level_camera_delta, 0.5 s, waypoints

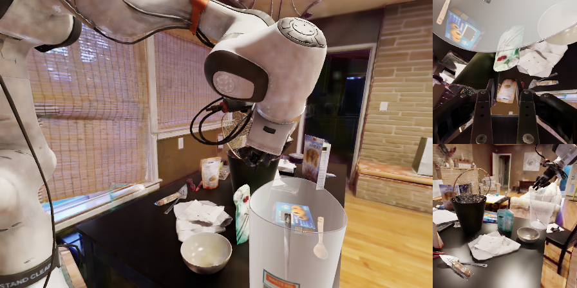R 119 161 537, 1 74 68, -93 26 -27, 32. Camera 531, 0 20 98, 100 -2 0

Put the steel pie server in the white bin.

R420575614499445448501
